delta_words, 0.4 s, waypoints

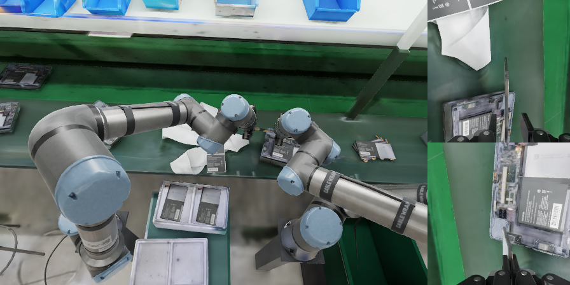R 291 807 575, 11 87 48, -18 50 -85, 5. L 180 776 581, 35 84 42, 18 -50 85, 29. Camera 975, 2 84 54, 100 -3 0

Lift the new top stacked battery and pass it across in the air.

R left 1 tipaway 1 close 5 L right 11 down 26 away 13 tipaway 0 open 1
